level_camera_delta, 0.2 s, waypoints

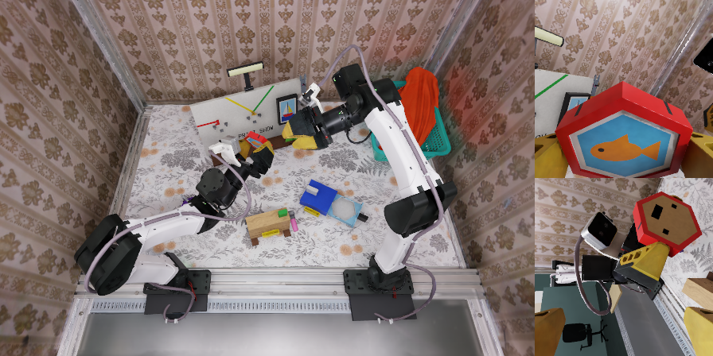R 47 581 437, -90 39 -18, 32 89 32, 86. L -43 655 481, 52 -16 84, 70 -48 -52, 72. Camera 949, -2 87 49, 100 3 0

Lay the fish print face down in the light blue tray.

R480502503497500502501 L513477466510521492489
